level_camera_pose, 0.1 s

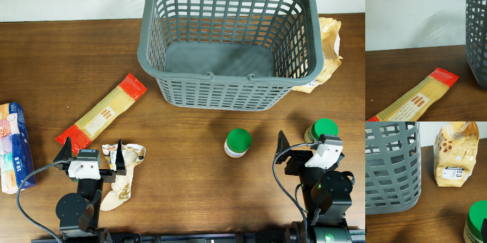R 297 731 232, 4 28 96, 99 9 -7, 105. L -219 711 216, 1 8 100, 100 1 -2, 119. Camera 893, -1 93 36, 100 1 0
R574683308504528596599509493105 L445678304501508600600501498119

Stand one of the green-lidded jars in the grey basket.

R577680309506542591599511489105
